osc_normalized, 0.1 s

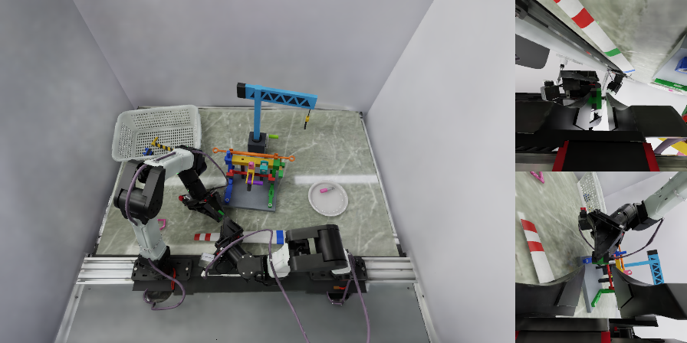R 127 93 119, 75 66 -3, 24 -23 94, 55. L 163 114 112, -62 -46 -64, 76 -56 -33, 28. Camera -150 -2 952, 50 -2 -86, 0 -100 2

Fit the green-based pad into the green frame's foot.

[0.017, 0.011, 0.000, 0.000, 0.000, 0.000, -0.30, 0.000, 0.000, 0.000, 0.000, 0.000, 0.000, 1.00]
